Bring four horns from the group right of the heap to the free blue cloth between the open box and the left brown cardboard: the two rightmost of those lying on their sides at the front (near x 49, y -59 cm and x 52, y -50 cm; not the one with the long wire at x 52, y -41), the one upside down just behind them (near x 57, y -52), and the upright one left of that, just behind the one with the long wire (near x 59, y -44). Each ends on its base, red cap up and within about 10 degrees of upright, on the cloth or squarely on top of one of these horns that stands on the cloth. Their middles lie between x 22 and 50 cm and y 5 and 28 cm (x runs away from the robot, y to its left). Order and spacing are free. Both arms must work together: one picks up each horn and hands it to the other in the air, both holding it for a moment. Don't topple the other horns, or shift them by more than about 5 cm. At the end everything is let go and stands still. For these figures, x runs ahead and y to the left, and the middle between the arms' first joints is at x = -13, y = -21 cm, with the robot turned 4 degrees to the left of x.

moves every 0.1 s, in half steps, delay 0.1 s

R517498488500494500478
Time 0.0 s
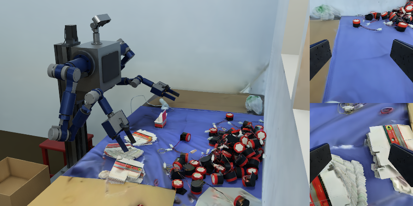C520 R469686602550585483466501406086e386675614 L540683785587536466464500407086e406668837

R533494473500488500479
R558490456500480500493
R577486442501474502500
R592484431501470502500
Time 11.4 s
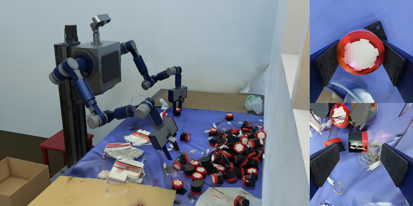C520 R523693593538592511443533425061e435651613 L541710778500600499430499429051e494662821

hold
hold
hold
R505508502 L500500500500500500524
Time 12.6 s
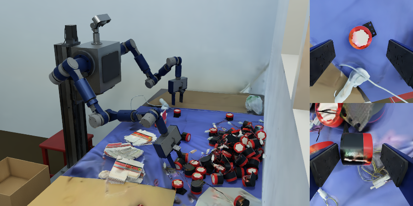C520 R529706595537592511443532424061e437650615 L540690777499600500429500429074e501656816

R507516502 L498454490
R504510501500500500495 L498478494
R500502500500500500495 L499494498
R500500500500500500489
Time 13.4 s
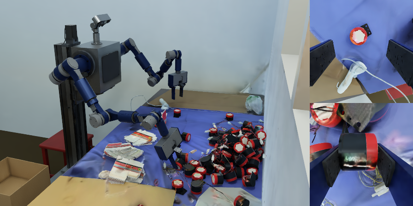C520 R530708596536592512443532424042e437650616 L540681776500600500429500429074e505652812

R500500500500500500489
R500500500500500500495
R497484503500500500495 L497494486500494500500
R495468508500500500495 L494488472497490499500
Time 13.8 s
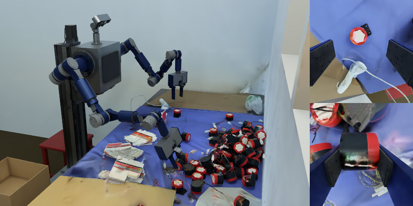C520 R529708596536592512443532424041e437650616 L540680775500600500430500429074e505652811

R490442519497498499505 L491482457495486498500
R482422528495496498500 L487478445495480498500
R486428550476478492500 L483472430495476498500
R492442571459460487500 L482468419493472498500e502482440
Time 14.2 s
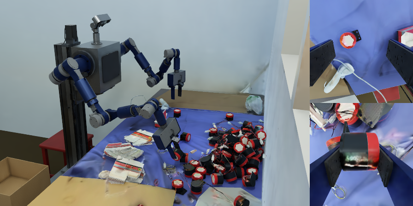C520 R527694601538592508447529420041e436651617 L537676765501600497440498420074e504651802

R493458579454454485500 L481464413492470496500e499478439
R494468577452452484500 L481462411492470496500
R496474578449450482500 L480462409492470496500
R499476579449450482500 L480462409492470496500
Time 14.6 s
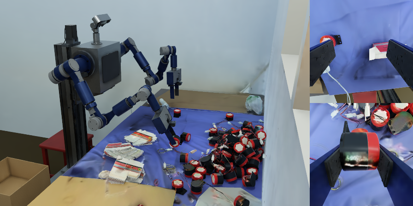C520 R526685618549587491482500402041e430659621 L533669746505600492461494408074e503647787

R499480579449450482500 L478464410490470497500
R498480577446450481500 L479464412490470497500
R499482579446448481500 L481464411492470496500
R500482581446448481500 L480464409492470496500
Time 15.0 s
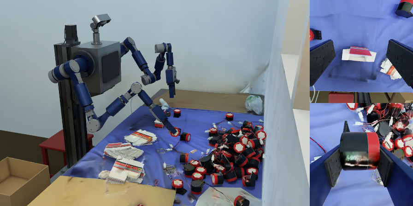C520 R526680635566572481517461410041e423663620 L529661727509599488485489402074e498641772

R499484579446448481500 L480466409492470496500
R500484581446448481500 L480466409492470496500
R500484581446448481500 L480468409490470497500
R500484581445446482500 L480468409490468497500
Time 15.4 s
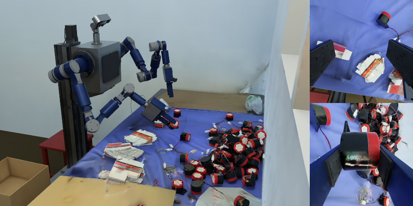C520 R526676653583554486539426446041e418664616 L524654708515598485509484402074e492633759

R500484581445448482500 L482474415493470498500
R500484583446448481500 L485480418494474496500
R500486577451450482500 L491498435495480498500
R499486568453454483500 L496514455496488499500
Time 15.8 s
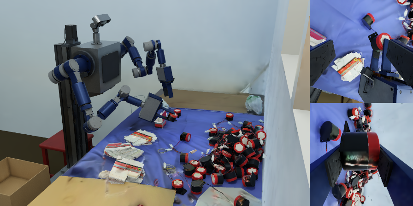C520 R526673672592538503538408498041e419660609 L521650690520597484530478407074e485624750

R500490553464464488500 L503520478499494498500
R500492542473474491500 L504520492
R499496522485488495500 L502512499
R499498504 L502502499
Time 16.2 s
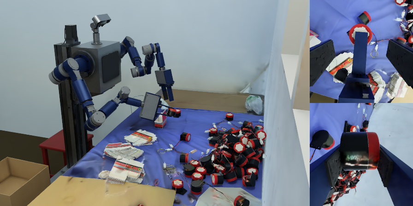C520 R525671682593532517527408530041e422655605 L521653685522596484533477409074e484623748

hold
hold
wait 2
L503512501498502501500
L507524502497504499500
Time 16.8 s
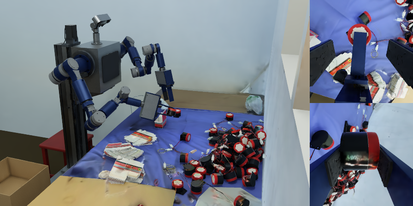C520 R525671683593532517526409531041e422655605 L522654685522596484533477409074e484624749

L512546498499506498500
L515564495499506498500
L515564495
L512558493
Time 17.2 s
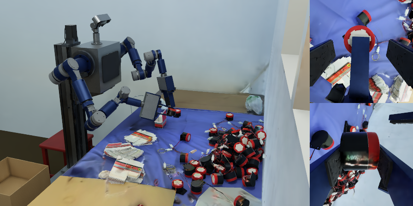C520 R525671683593532517526408531041e422655605 L524664684522596481530475408074e484630751

L509538495
L505524496
L504512499500500500495
L502504499500500500495
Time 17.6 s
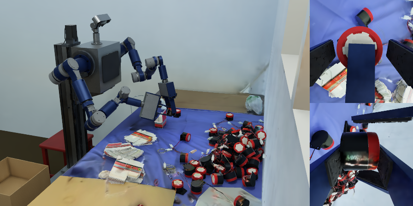C520 R525671683593532517526408531041e422655605 L526671683522596481530475408073e484634753

L500500500500500500489
L500500500500500500489
L500500500500500500489
L500500500500500500489
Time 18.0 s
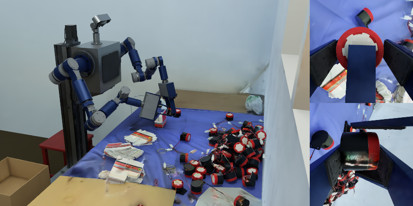C520 R525671683593532517526408531041e422655605 L526672683522596481530475408060e484634753

L500500500500500500489
L500500500500500500489
L500500500500500500489
L500500500500500500495
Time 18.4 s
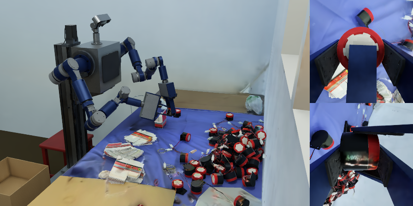C520 R525671682593532517526409531040e422655605 L526672683522596482530475408051e484634753

R500500500500500500515 L500500500500500500495
R500500500500500500515 L500500500500500500495
R483494495500500500505 L500500500500500500505
R468488493
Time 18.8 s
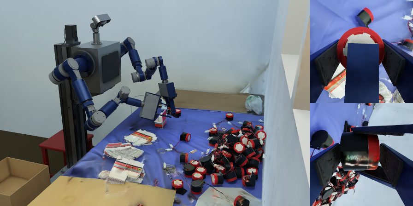C520 R525670682593532517526408531055e422655604 L526672683522596482530475408051e484634754

R440480488 L506502517501510496500
R417474483 L510506535502520493500
R432488446516512514500 L515512560503530490500
R454502408529524528500 L519514576503540486500
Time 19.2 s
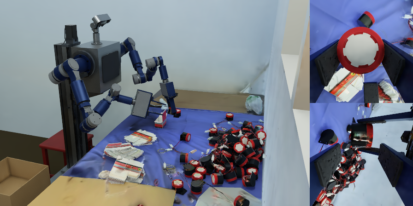C520 R512666678593534516528408528055e417654599 L528672688524595479518475405051e486639759

R484518391535530532500 L523520594505548483500
R508528387539532533500 L527522603505554483500
R515530382539532533522 L528524607504554482500
R515530382541530530522 L527524605504554482500
